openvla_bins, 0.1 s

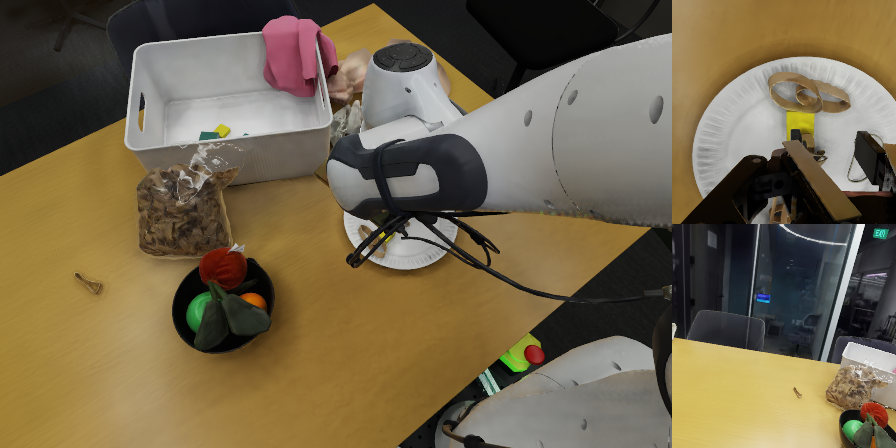R 80 -20 795, 2 51 86, -71 -60 37, 41. Camera 763, 0 -49 -87

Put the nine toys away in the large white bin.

130 131 129 127 128 129 125
